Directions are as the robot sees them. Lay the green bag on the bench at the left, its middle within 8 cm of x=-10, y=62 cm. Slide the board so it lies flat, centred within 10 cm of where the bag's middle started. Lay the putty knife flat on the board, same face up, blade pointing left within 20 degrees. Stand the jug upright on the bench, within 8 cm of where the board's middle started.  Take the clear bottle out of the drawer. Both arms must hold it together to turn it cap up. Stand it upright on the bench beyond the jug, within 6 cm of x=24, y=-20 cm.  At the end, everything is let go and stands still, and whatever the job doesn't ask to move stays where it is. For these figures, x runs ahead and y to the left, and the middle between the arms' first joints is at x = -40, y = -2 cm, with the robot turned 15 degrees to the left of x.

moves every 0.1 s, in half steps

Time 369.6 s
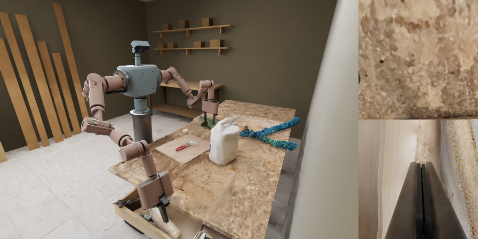C520 R482669399528591470427500431000e404590466 L560641621500600500568500426082e538600673

hold
hold
hold
R502502508
R506504517501502503500
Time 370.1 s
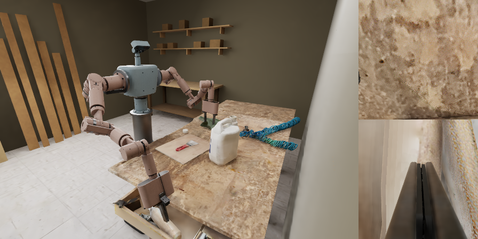C520 R483668400528591470427500432000e404590466 L560641621500600500568500426082e538600673

R508510523502502504500
R509516524502500504500
R506514513
R504510505
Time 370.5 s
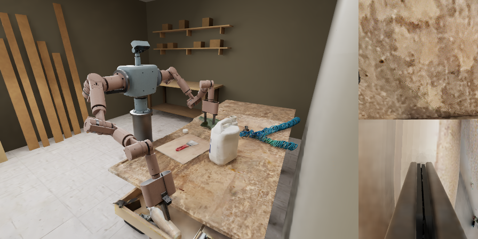C520 R484671403526592471427500432000e406590468 L560641621500600500568500426082e538600673

R500506500
hold
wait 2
R502502501
R500504500
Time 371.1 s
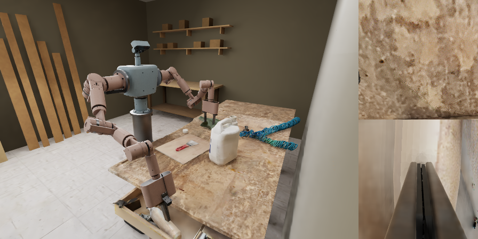C520 R484672403526592471427500432000e406590468 L560641621500600500568500426082e538600673

R500504500
R500504500
R500504500
R500506500
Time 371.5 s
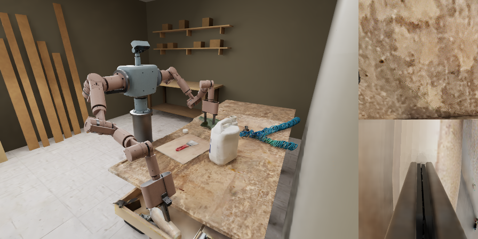C520 R484673403526592471427499432000e406590468 L560641621500600500568500426082e538600673

R502506501
R500506500
R500500500
R500500500
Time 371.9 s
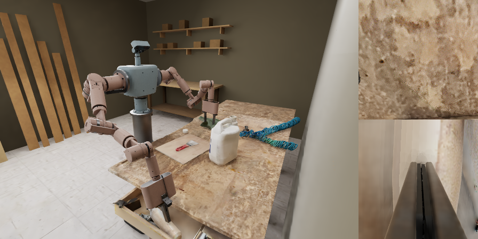C520 R484673403526592471427499432000e406590468 L560641621500600500568500426082e538600673

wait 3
R500502500
R498504499
R498506499
R494504494
R491502492
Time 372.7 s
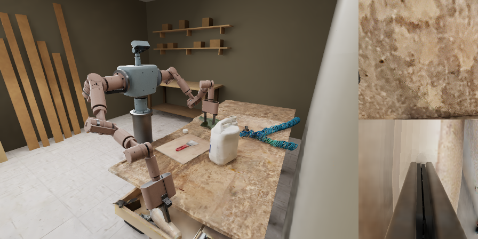C520 R484674403527592471427500432000e406590468 L560641621500600500568500426082e538600673

R487502490
R483502485
R485500486
R489498491
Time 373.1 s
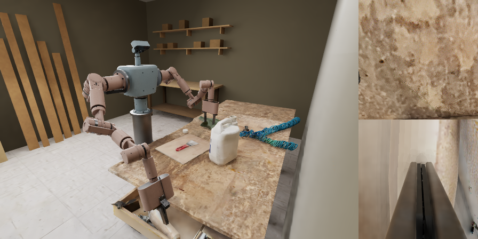C520 R482673400527592471427500432000e405590467 L560641621500600500568500426082e538600673

R493494496
R495490497
R499482497
R498476499
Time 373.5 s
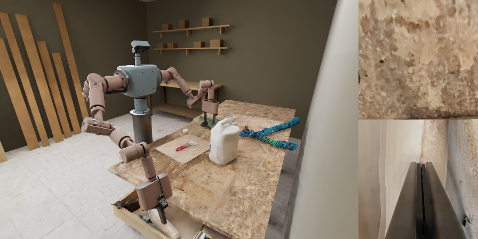C520 R480671400526592471427499432000e404590466 L560641621500600500568500426082e538600673

R498482499
R501488498
R500494500
hold
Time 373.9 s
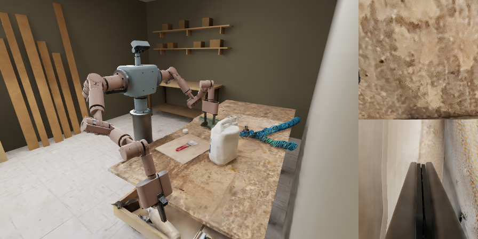C520 R480669400526592471427499432000e403590466 L560641621500600500568500426082e538600673

hold
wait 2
R500490500501500498540
R500482500503502499540
R495472504505504499540
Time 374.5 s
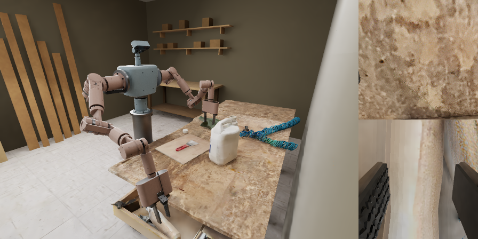C520 R480667401526593473426501432047e402590465 L560641621500600500568500426082e538600673

R492464509506504497525
R480470518507506495510
R471480530509506496500
R463490536508504498500
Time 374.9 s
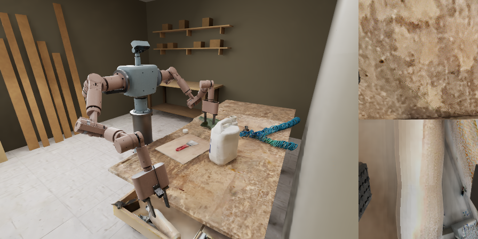C520 R476660406528593477423507436064e396592463 L560641621500600500568500426082e538600673

R462492538508504498500
R460494537508504498500
R464492534508504498500
R473496523505504499500
